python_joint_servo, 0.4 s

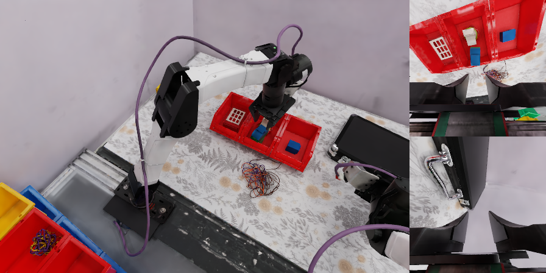R joints 7 80 23 33 15 -83, 372 -342 113, 91 -17 -38, 37 -7 93, 51. L joints -33 120 116 -69 -6 -17, 372 72 150, 30 -7 -95, -25 -97 -1, 44. Camera -118 8 706, 50 29 -81, 50 -86 0
right.servo_j([0.121, 1.393, 0.401, 0.575, 0.270, -1.454])
right.gripper.move(0.051)
left.servo_j([-0.571, 2.086, 2.024, -1.209, -0.099, -0.300])
left.gripper.move(0.044)

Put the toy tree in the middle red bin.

right.gripper.move(0.050)
left.servo_j([-0.569, 2.066, 2.035, -1.209, -0.101, -0.297])
left.gripper.move(0.045)
